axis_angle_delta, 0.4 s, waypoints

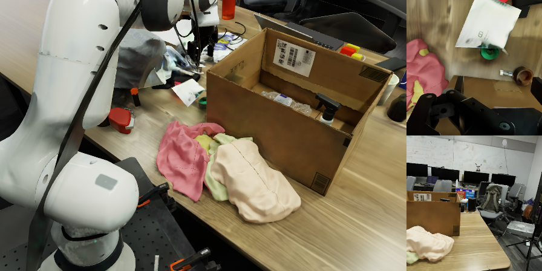R 528 466 214, -1 -1 -100, 90 44 -1, 88. Camera 41 -386 845, 35 61 -71, 87 -50 0

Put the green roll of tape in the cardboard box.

position: 1.0 0.5 -7.8; rotation: 0.34 -0.38 -0.86 1.6; gripper: 8.8
